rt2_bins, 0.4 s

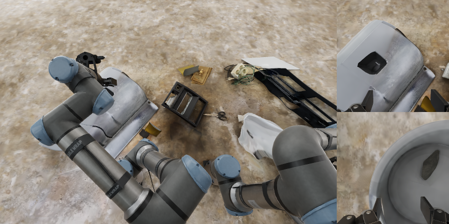R -65 -780 171, 0 1 -100, -100 10 0, 64. L 370 316 438, 48 0 -87, 1 -100 1, 88. Camera -118 36 1047, 47 -3 -88, -6 -100 0

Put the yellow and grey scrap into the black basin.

0 143 143 150 127 128 137 69 128 128 128 128 128 128 0
